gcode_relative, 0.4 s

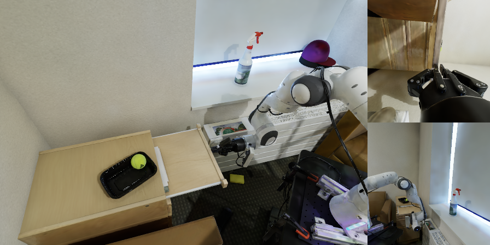R 571 -80 -35, 69 72 3, -3 -1 100, 15. Camera 387 560 822, 35 -61 -71, -86 -51 1

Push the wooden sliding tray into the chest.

G91 G1 X34.8 Y36.9 Z0.1 A-0.1 B-0.2 C0.1 S14.9
